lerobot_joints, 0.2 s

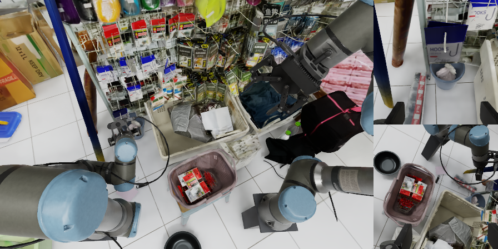R joints -38 -57 -92 -98 107 -82, 220 -184 924, -1 50 -86, 67 64 36, 87. L joints -97 -88 -158 14 110 -23, 370 295 493, 65 26 -72, 37 -93 0, 87. Camera -112 28 1367, 51 -3 -86, -4 -100 1
{"right_j1.pos": -37.7, "right_j2.pos": -56.6, "right_j3.pos": -92.2, "right_j4.pos": -98.1, "right_j5.pos": 107.3, "right_j6.pos": -81.8, "right_grip.pos": 100, "left_j1.pos": -97.3, "left_j2.pos": -87.6, "left_j3.pos": -158.2, "left_j4.pos": 14.3, "left_j5.pos": 110.1, "left_j6.pos": -22.9, "left_grip.pos": 99}

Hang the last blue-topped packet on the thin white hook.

{"done": true}
